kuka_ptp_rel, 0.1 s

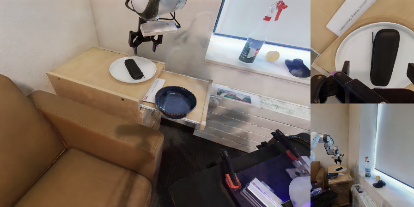R joints 15 41 4 -91 -7 144 17, 714 223 145, 20 4 -98, -7 100 3, 85. Camera 62 418 470, 66 -27 -70, -33 -94 6

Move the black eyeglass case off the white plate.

PTP_REL {A1 0.28, A2 2.22, A3 -0.20, A4 2.50, A5 -0.10, A6 -0.12, A7 0.13}
